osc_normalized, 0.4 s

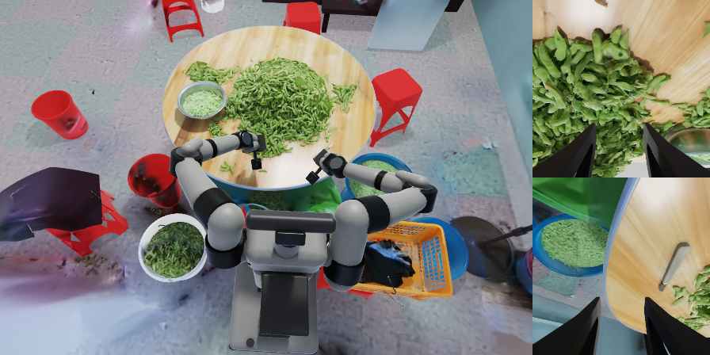R 455 -195 116, 35 -23 -91, 68 73 8, 35. L 536 136 123, 46 6 -89, -20 98 -4, 38. Camera -199 39 1219, 47 3 -88, 6 -100 0

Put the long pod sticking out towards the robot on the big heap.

[0.000, 0.000, 0.000, 0.000, 0.000, 0.000, 0.20, -0.138, 0.155, 0.036, 0.024, 0.075, -0.071, 0.12]
